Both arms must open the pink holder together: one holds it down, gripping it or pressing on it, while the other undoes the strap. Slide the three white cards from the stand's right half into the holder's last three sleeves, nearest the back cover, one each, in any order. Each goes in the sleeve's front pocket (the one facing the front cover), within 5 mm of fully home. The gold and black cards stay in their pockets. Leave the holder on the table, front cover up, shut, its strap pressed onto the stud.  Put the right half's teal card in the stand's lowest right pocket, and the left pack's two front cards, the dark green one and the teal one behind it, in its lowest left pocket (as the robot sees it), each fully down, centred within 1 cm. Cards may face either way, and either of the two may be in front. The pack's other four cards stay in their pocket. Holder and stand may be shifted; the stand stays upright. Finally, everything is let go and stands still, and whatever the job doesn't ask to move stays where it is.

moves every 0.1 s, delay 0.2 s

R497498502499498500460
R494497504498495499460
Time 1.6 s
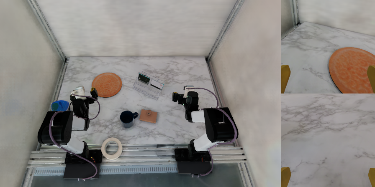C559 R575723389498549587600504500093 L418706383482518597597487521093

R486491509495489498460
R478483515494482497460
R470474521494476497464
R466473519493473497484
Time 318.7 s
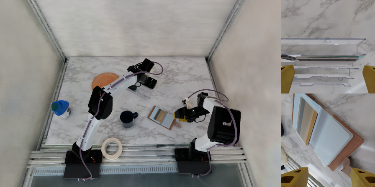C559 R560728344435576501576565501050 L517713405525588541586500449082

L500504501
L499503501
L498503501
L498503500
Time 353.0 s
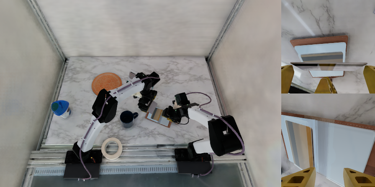C559 R544734349454587516582549471032 L519724364524596487548499588084

L499503499
L499503499
L499503499
R502500501500497501500 L499503499
R504500501500495503500 L499503499
R510499502501488506500 L500503500
R515501499500481508500 L500503500
R518503496499475510500 L500503500
R516503491498470511500 L500502500
R513502488498469512500 L500501500
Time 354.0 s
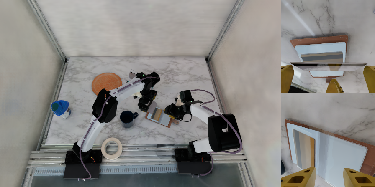C559 R550732354448584515582554480032 L519724364524596487548500588084

R511501484498469513500
R505501481498475512500
R500500478497481510500
R495502478496487508500
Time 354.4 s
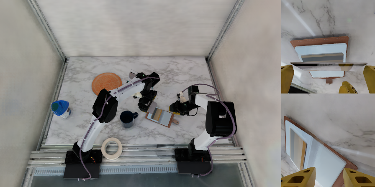C559 R556733358440580504580560501032 L519724364524596487548500588084

R494505480494492507500
R495509483494495506500
R496512485493497506500
R496511486494498505500
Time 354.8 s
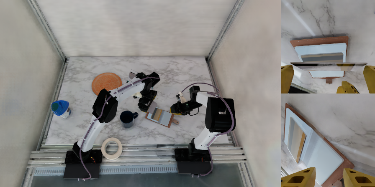C559 R556734356438579499578562510032 L519724364524596487548500588084

R497511487494499505500
R496508487495500505500
R496507486495500505500
R496507483495503505500
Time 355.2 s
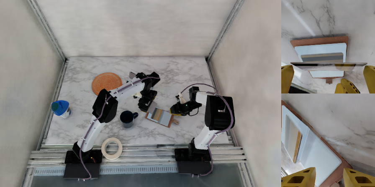C559 R556735356438578498578562510032 L519724364524596487548500588084

R495507480494505505500
R495506477494508505500
R494503477494510504500
R494503476493511504500
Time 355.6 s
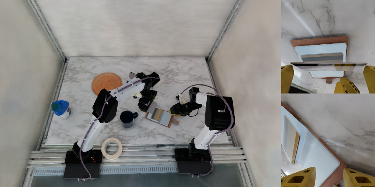C559 R555736355437578501577563509032 L519724364524596487548500588084

R494503477493511504500
R495503481494509504500
R495503483494507504500
R496502486495505504500
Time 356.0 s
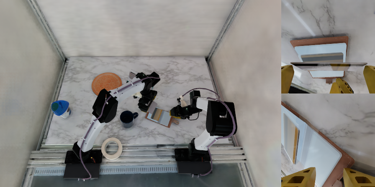C559 R555736352437577506578563501032 L519724364524596487548500588084

R496501487495503504500
R496493486495502504500
R495486486495502504500
R495483485495501504500
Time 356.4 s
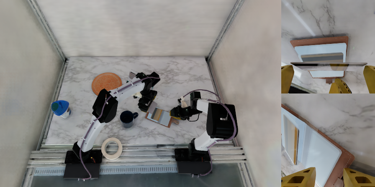C559 R555736352437577508577563498032 L519724364524596487548500588084

R495484485494501504500
R490490487492505502500
R484495488492509499500
R478499490491514496500
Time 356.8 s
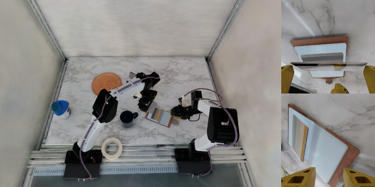C559 R555732351437577510577563498032 L519724364524596487548500588084

R479506490491517493500
R484512492490519492500
R494513494492516494500
R498512497493515494500
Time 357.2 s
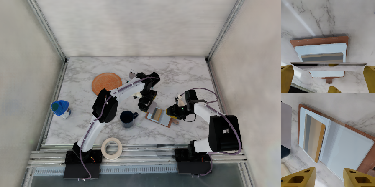C559 R546728350441580513579560489032 L519724364524596487548500588084

R499512497494514494500
R496511495495512494500
R496511494496511494500
R498511495496511494500
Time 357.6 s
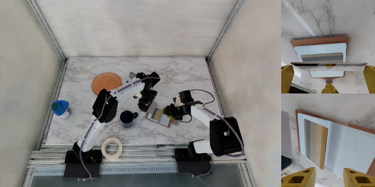C559 R543729351447583516580556478032 L519724364524596487548500588084

R498512495496511493500
R501512495496509494500
R503511495497507495500
R506510496498505496500
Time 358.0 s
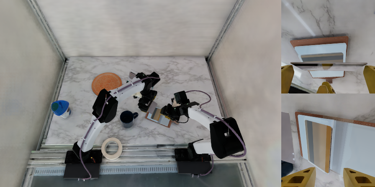C559 R540730350451585518580552471032 L519724364524596487548500588084

R506509496498504497500
R506509495499502498500
R505508495499502498500
R505508494
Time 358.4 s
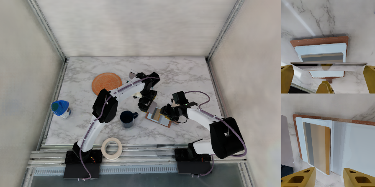C559 R540730351453586519580551468032 L519724364524596487548500588084

R503505496
R501502498
hold
hold
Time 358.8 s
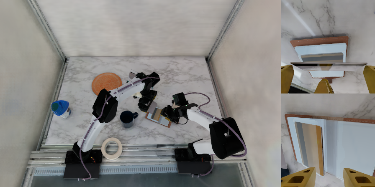C559 R542732349455587519580549466032 L519724364524596487548500588084

hold
hold
R501494499501497499517
R503487499502494498517
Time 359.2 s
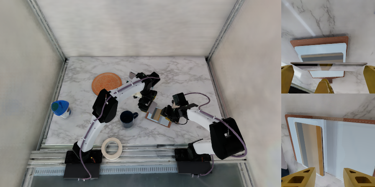C559 R542732349455587520580549466032 L519724364524596487548500588084

R506489498506487497510
R508492497508481495500
R509495498510477494500
R510496497511475493500
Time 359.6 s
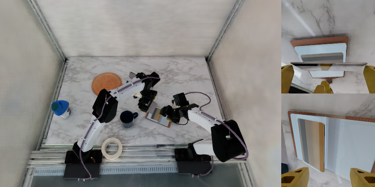C559 R542730349455587520583549472048 L519724364524596487548500588084

R510496496511473493500
R509497495512472494500
R510498495511472494500
R509498493511472494500
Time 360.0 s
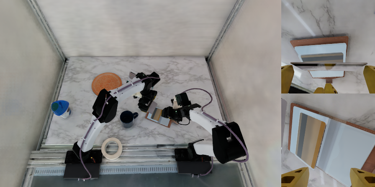C559 R546730349457588521589545499048 L519724364524596487548500588084

R508499491510472494500
R508500490510471494500
R509501490510471494500
R509502489509472495500
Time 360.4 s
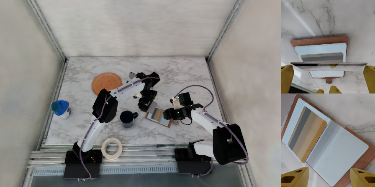C559 R549729349458588522589537526048 L519724364524596487548500588084

R508502487509471495500
R507502487508471495500
R506502487508471495500
R506502487508471496500
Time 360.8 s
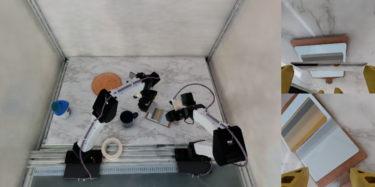C559 R552729349459588523584527547048 L519724364524596487548500588084

R506502486509471496500
R506502486509471496500
R505501486508471496500
R505501487508472497500
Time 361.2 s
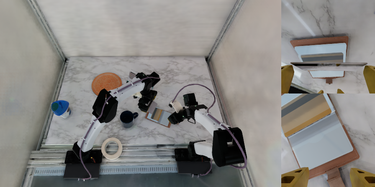C559 R555730348460589523569513571048 L519724364524596487548500588084

R502501488505478498500
R502501487505478499500
R502501487505477498500
R502501487503481499500
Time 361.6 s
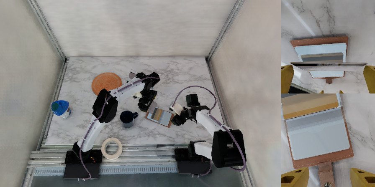C559 R558730348461589524554501584048 L519724364524596487548500588084

R498501488500486501500
R496501488498491503500
R496501489497494504500
R496501489496496504500
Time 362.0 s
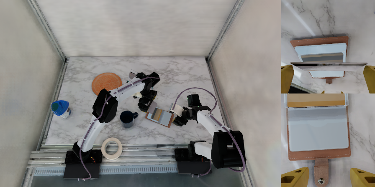C559 R559730347461589524542494591048 L519724364524596487548500588084

R496500489496497504500
R496501491496497503500
R497501493497498502500
R498500496
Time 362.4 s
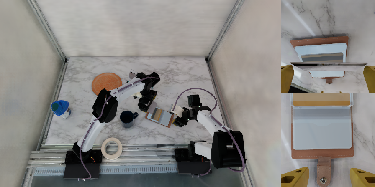C559 R558730346459589521539496592048 L519724364524596487548500588084

R499501498
hold
hold
hold
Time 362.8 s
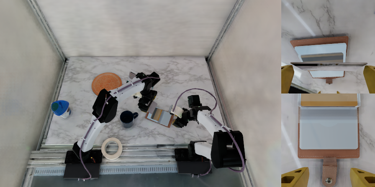C559 R558730344458588519538498592048 L519724364524596487548500588084

R500505501
R500509500
R500509500
R500509502
R499507507
R499508507503501500500
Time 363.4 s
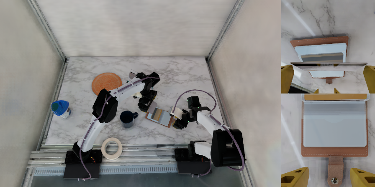C559 R558733342458589516538501592048 L519724364524596487548500588084

R499509507503501500500
R499509508503501500500
R499509508503501500500
R499505509504501500500
